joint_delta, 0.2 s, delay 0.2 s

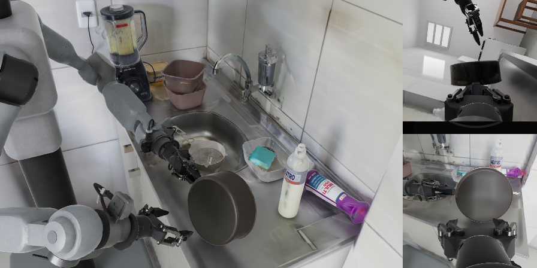R joints 83 -73 -85 116 3 -30 -80, 293 -456 129, 74 30 -60, 38 -93 0, 89. L joints 17 -78 60 -75 33 -10 -18, 405 -318 107, 20 -98 1, -27 -7 -96, 24. Camera 112 -1018 838, 32 74 -59, 92 -40 0

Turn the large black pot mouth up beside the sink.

L476493541508639569446476
